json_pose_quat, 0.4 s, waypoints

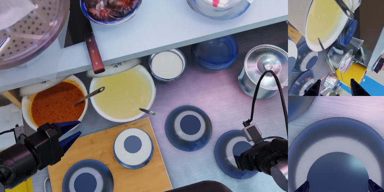R 235 -344 63, 41 9 -91, 20 -98 -1, 70. L 399 148 250, 46 -74 -49, 55 -20 81, 36. Camera 124 31 1084, 36 -10 -93, -26 -96 0
{"right": {"position": [0.235, -0.344, 0.063], "rotation": [0.026, -0.972, -0.095, -0.213], "gripper": 0.070}, "left": {"position": [0.399, 0.148, 0.250], "rotation": [0.504, 0.772, 0.384, 0.046], "gripper": 0.036}}

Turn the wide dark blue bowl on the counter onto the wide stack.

{"right": {"position": [0.244, -0.313, 0.169], "rotation": [0.228, -0.937, -0.018, -0.265], "gripper": 0.043}, "left": {"position": [0.361, 0.065, 0.278], "rotation": [0.556, 0.698, 0.443, -0.087]}}
